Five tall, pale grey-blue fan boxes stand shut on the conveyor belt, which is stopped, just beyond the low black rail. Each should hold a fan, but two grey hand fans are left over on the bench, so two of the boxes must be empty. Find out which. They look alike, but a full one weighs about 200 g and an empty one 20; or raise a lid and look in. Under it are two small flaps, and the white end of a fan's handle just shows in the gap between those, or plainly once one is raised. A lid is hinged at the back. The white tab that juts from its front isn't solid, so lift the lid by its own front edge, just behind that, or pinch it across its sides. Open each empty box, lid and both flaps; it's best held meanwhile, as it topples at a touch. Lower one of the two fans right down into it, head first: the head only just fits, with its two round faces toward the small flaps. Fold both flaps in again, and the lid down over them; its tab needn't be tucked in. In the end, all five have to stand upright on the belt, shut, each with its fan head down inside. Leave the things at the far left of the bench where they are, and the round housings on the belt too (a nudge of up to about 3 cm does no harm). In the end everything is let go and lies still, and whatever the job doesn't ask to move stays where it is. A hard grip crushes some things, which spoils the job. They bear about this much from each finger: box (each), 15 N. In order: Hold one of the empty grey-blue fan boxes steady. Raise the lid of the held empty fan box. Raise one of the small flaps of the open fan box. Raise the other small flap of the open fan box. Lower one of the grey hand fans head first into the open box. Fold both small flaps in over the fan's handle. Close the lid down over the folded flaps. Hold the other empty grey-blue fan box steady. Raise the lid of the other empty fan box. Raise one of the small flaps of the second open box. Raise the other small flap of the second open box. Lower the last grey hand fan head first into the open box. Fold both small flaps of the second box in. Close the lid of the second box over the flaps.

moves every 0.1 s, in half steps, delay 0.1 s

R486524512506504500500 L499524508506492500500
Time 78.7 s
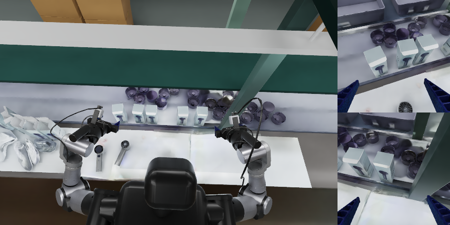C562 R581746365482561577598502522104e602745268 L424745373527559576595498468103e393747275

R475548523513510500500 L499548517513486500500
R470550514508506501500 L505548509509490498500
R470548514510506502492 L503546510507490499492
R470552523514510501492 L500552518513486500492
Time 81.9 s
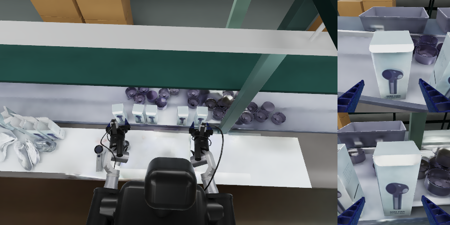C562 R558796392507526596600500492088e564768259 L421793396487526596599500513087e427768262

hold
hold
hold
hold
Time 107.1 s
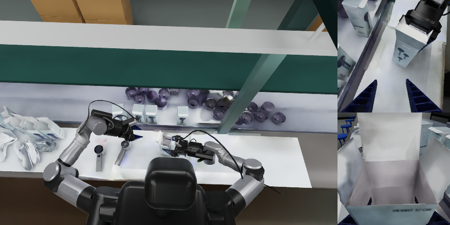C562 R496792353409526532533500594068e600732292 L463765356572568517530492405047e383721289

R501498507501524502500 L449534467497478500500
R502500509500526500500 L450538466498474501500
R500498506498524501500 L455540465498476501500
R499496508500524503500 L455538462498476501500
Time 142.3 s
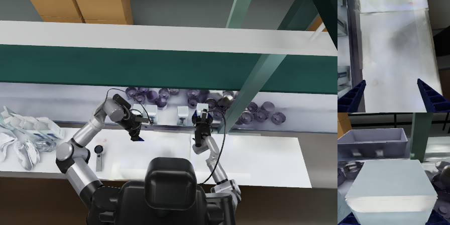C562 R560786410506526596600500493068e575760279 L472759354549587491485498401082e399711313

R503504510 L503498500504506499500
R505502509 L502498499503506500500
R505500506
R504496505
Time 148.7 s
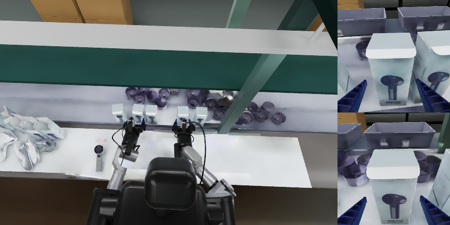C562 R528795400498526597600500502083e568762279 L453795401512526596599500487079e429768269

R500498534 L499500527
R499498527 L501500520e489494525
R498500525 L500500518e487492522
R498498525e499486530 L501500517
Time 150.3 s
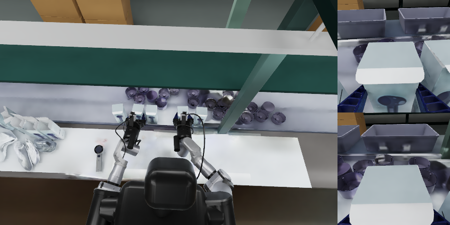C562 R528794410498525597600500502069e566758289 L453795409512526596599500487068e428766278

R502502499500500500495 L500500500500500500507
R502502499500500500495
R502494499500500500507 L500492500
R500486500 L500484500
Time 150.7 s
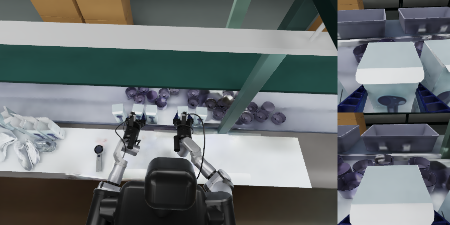C562 R528794410498526597600500502068e566758289 L453795409512526596599500488068e428766278

R500486500 L501486502
R498490501 L504490502
R500496503 L503494500e491496505
L503494500
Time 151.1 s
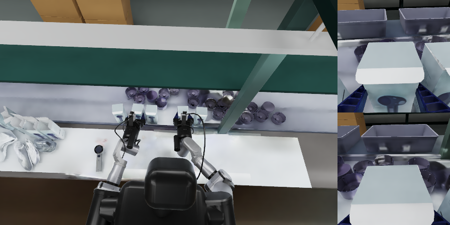C562 R528793409498526597600500501068e567758289 L453793408512526596599499488068e427766278

L504494502
R498496501 L507494502
L504494502
L501496502
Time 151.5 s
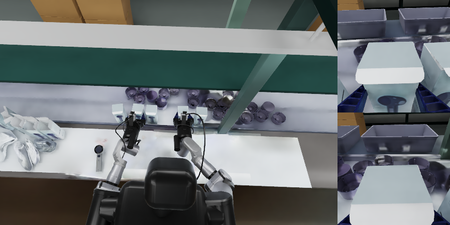C562 R528793410499526597600500501068e567758289 L453793408512526596599500487068e427766278

hold
hold
hold
hold
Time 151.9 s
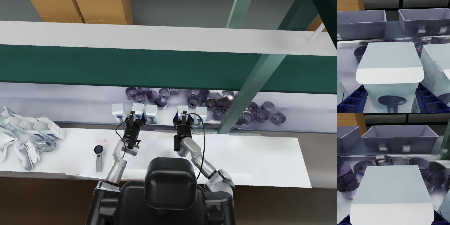C562 R528793410498525597600500502068e568758289 L453793409512526596599500487068e427766278

R500470497 L500508500
R500440494 L500514500
R497436497 L499516498
R498458470 L497508500498498501514
R502474443 L497504500498498501510
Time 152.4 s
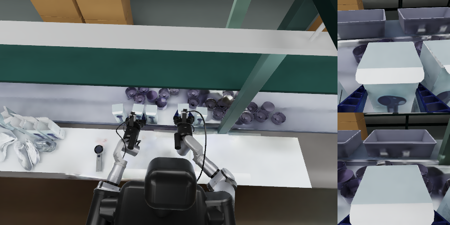C562 R528782407499525597600500501068e571757288 L453794409512526596599500487072e427766278

R501486429 L499504498499498498505
R494494427498494501500 L497504497e488496502
R490500425500488500500 L496504495e484496503
R490506425499486498500 L499504496
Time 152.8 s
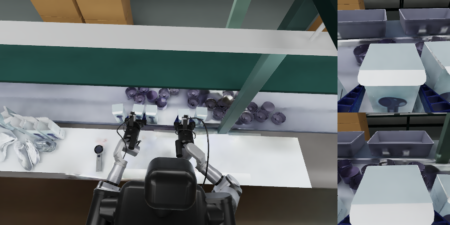C562 R528779393495525597600500505068e578758280 L453794409512526596599500488078e426766277

R483506436497480500500 L497500469
R476506447498474501500 L491500440
R482504460500476500500 L491502437
R483506467500478500500 L494490440
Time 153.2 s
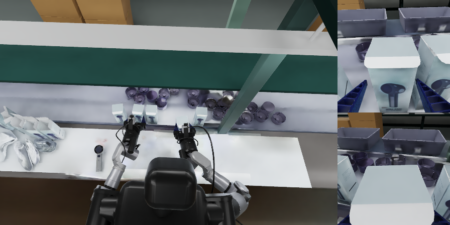C562 R524780382480525595598500521068e587756273 L452794400512526596599500488078e424767270

R481504471500476500500 L493480435
R480506470497474500500 L492476428
R489506481497486500500 L496486454
R487502485500484500500e516488494 L500474463498504501500
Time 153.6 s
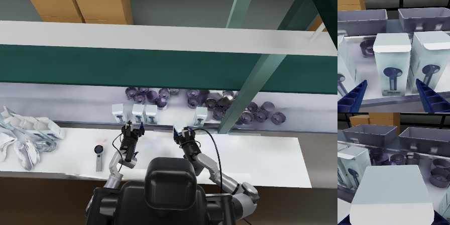C562 R521781377466526590594500535068e595751271 L451789389512526596599500488078e419766260

R478502480500476500500 L504456458497508503500
R485504479500476500500 L505444454497508503500
R478504474500470500500 L512452458494518508500
R475508467499466498500 L520460462490528513500
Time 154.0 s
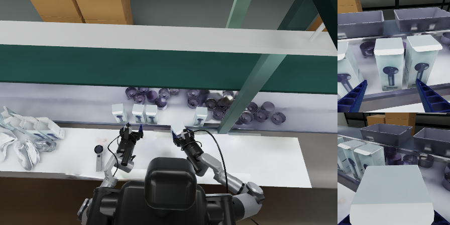C562 R515781372449525582585500553068e600746272 L452780380519530594598503479078e408760258

R475508467499464498500 L520468468490532516500
R472506466500462500500 L524472472490534513500
R473506468502462499500 L519480476489534515500
R473508468500462497500 L520482480490532516500
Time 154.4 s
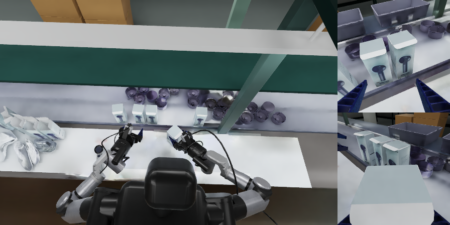C562 R510781365431525567570500572068e605738276 L456775375535538585590509458078e391747264

R473508468499462498500 L520484480490532516500
R476506468499462498500 L520486480489534515500
R476506468500462500500 L517486483489532517500
R474506469500464500500 L513488484489530517500
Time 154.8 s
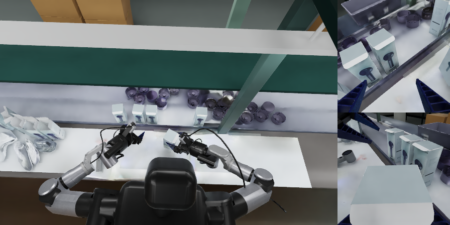C562 R503782357413525542543500590068e606730286 L461772370551551569574515434078e380724276

R473510468500464497500 L516486484490532516500
R470510468502462499500 L513488484490532516500
R480526480500474500500 L511488485489530517500
R491544492499486498500 L513488487489530517500
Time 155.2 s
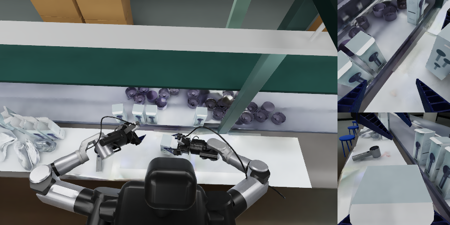C562 R497784350405525520520500598068e603728293 L466769365560562550553517417078e378708286

R497532497 L513488487487530516500
R501510502 L510488487487530516500
R501514502 L513488487490530516500
R501526502 L515488487490528516500
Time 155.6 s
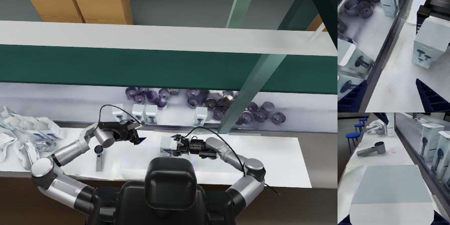C562 R497789350405526517517500598068e600730295 L470766361562573529528514405078e382705294

R500520500 L517488486487528516500
R500506503 L520488486487530516500
L524492485487530516495
L526494484489530517495
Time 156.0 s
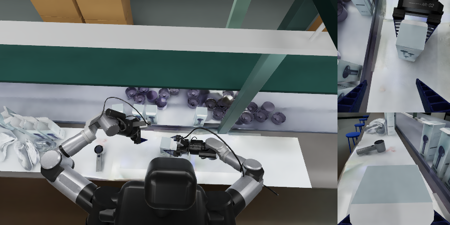C562 R497791350405526517517500598068e599732295 L474764357559580511506509401077e389706303

L539502481489528517500
L551510480490526516500
L557522484493516511500
L553528492497504505500
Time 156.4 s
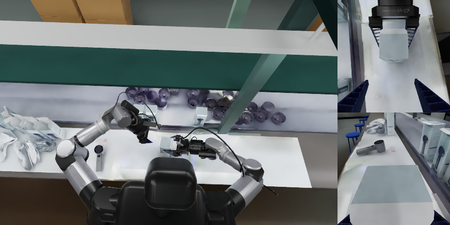C562 R497791350405526517518500598068e599732295 L486764352551586492482502402074e401709315

R502504499 L545530491497500505500
R502504499 L536526493
L529522497
L522520498
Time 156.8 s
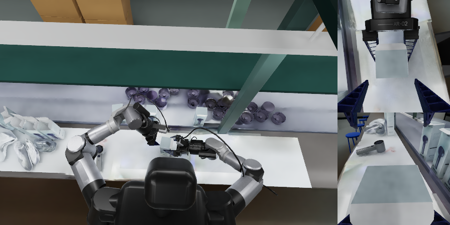C562 R497791350405526517518500598068e599732295 L495769350550586491481501402074e408712319

L517516499
L511514501
L508512501
L505512503
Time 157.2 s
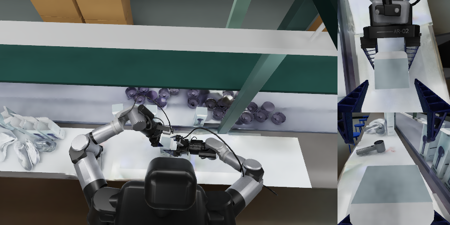C562 R497791350405526517518500598068e599732295 L499771349550586491481500402074e411713321

L504512502
L503510503
L503510503
L503510503
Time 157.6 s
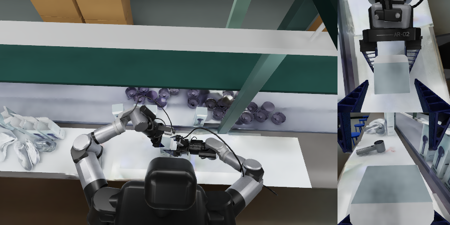C562 R497791350405526517518500598068e599732295 L501772349550586491481500402074e413714321

L501508502
L497506503
L495506504
L495506504
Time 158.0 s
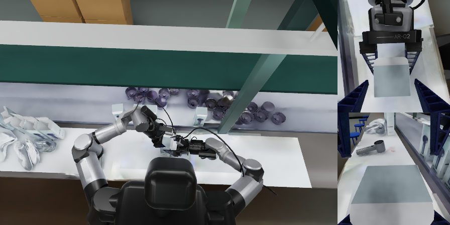C562 R497791350405526517518500598068e599732295 L502772349550586490481500402074e413714321

L495506504
L494506505
L495504504
L497502503
hold
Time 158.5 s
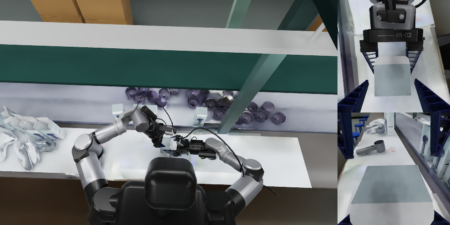C562 R497791350405526517518500598068e599732295 L501773349549587491482500402074e413715321

hold
L510514497
L523526494
L526528491
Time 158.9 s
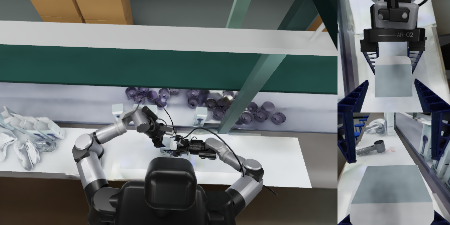C562 R497791350405526517518500598068e599732295 L503775349549587492482500402074e414715322

L517524496
L509518498
L503516497
L502508499
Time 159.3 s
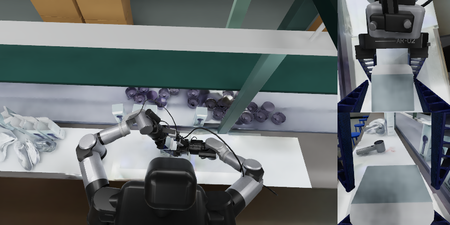C562 R497791350405526517518500598068e599732295 L505779348549587491483500402074e417718322

L502504499
hold
hold
L502500499500500500495
L502500499500500500495
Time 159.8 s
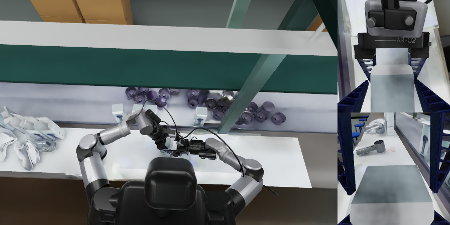C562 R497791350405526517518500598068e599732295 L505779348549587491483500402072e417718322

L502500499500500500494
L500500500500500500494
L500500500500500500494
L500500500500500500494
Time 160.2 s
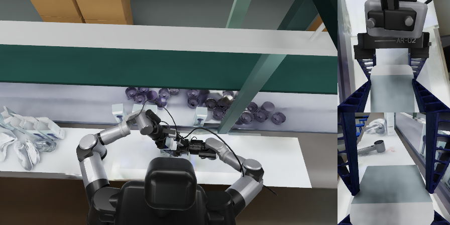C562 R497791350405526517518500598068e599732295 L505779348549587491482500402064e417718322

L500500500500500500494
L500500500500500500495
L500500500500500500495
L500498500500500500507
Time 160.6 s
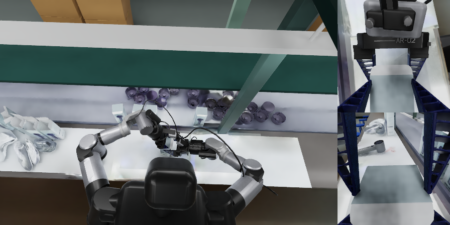C562 R497791350405526517518500598068e599732295 L505779348549587491482500402064e417718322

L498494501
L496482501
L491472502
L484466503
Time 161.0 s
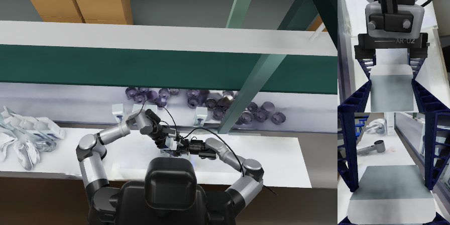C562 R497791350405526517518500598068e599732295 L505777348549587491482500402064e416717322

L478464505
L473468505
L468472506
L464476507
